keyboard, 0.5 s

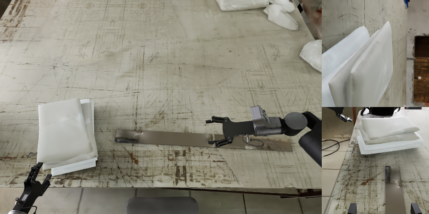R 178 630 237, -95 30 1, 0 -1 100, 69. L -417 698 110, 5 38 93, 1 -93 38, 69. Camera 884, 0 88 47, 100 0 0

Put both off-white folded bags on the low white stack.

esc
